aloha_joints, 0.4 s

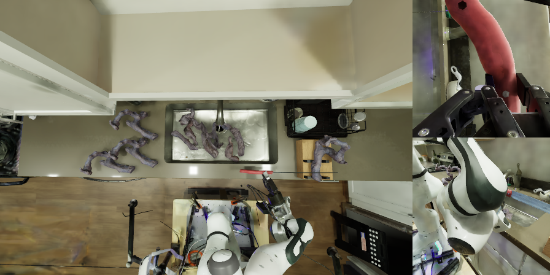R joints -63 -15 -13 -160 79 84 -52, 335 -202 169, 89 45 3, -1 -5 100, 31. Camera 420 54 1150, 9 6 -99, 5 -100 -6
[-1.099, -0.265, -0.220, -2.788, 1.387, 1.468, -0.909, 0.35]

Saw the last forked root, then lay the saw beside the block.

[-1.124, -0.340, -0.178, -2.791, 1.400, 1.492, -0.848, 0.00]
